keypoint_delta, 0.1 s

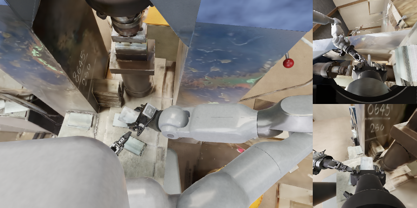R -104 989 264, -53 81 25, 42 -1 91, 65. L -113 992 195, 65 -17 74, 7 99 16, 31. Camera 1192, 0 95 31, 100 0 0

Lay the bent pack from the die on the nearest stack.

R500500500517499538482500463 L481480495505515496505501498
